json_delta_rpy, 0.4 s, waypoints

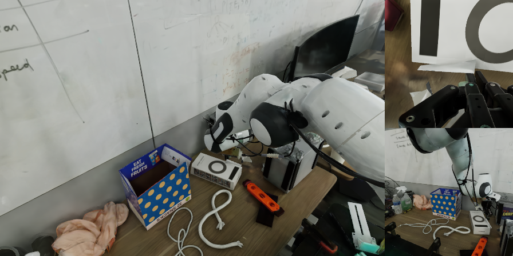R 685 -245 79, 8 -17 -98, 88 47 -1, 8. Camera 110 398 888, 64 -49 -59, -63 -78 -4

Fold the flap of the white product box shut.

{"arm": {"position": {"x": -15.1, "y": 14.4, "z": 1.7}, "rotation": {"roll": -0.9, "pitch": -0.4, "yaw": -0.4}, "grip": 0.05}}
